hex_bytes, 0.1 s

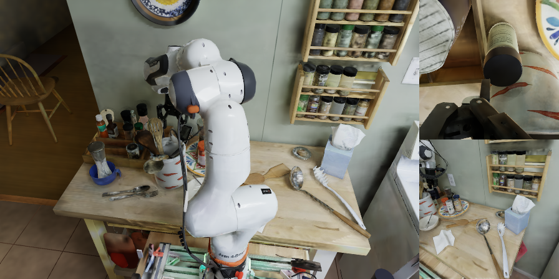R -161 799 1027, -10 97 -23, 97 4 -26, 65. Camera 979, 0 64 77, 100 0 0

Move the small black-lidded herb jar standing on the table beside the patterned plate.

8017FA7FE800800800449
